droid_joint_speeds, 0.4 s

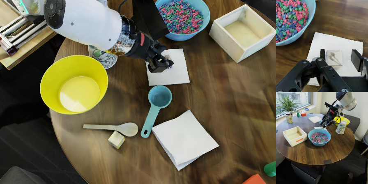R joints 6 17 -17 -111 61 127 70, 672 16 58, 34 60 -73, 87 -49 0, 50. Camera 881 -328 615, -30 33 -89, 74 67 0

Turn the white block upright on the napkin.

[-0.04, -0.01, 0.04, -0.01, 0.00, 0.01, 0.00, 0.43]
